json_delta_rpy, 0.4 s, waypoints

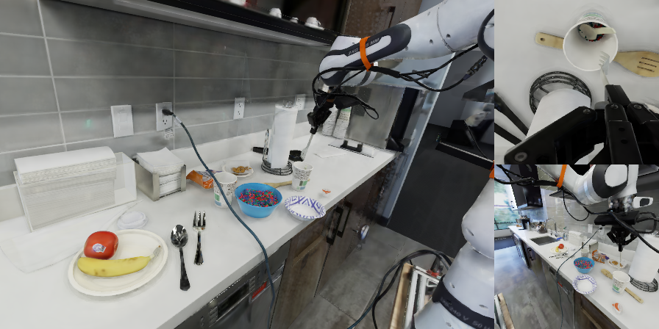R 547 -315 283, 18 -14 -97, 19 98 -10, 2. Camera 189 635 535, 52 -75 -40, -79 -60 11

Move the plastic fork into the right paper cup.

{"arm": {"position": {"x": -2.8, "y": -19.8, "z": -1.3}, "rotation": {"roll": 2.1, "pitch": -0.5, "yaw": -2.9}, "grip": 0.00}}
